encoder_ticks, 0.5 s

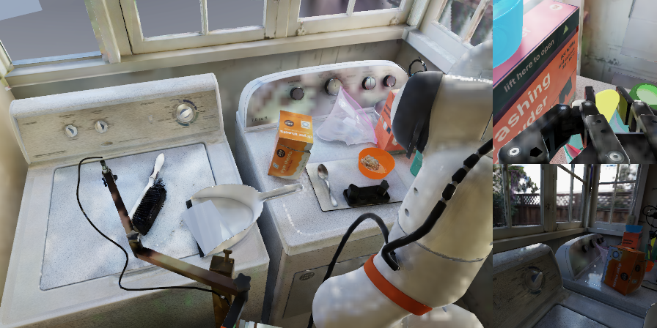R joints -4 17 -16 -117 -116 159 -45, 663 -267 190, 61 -61 -51, -71 -71 0, 23. Camera -222 207 869, 67 11 -73, 17 -98 2
1999,2240,1860,721,729,3856,1532,23

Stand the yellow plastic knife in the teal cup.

1995,2283,1868,753,670,3837,1594,0
